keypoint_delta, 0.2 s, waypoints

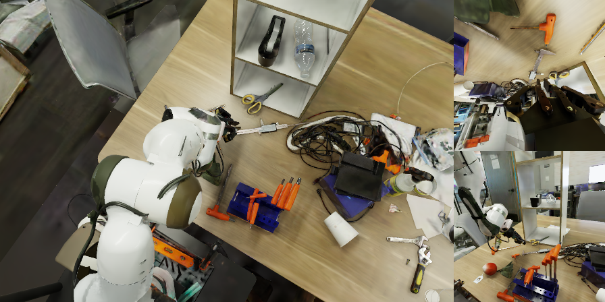R 42 1236 423, 63 76 20, -29 -1 96, 12. Camera 1345, 1 97 26, 100 -1 0

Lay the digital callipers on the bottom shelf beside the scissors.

R549528523504501452499502510
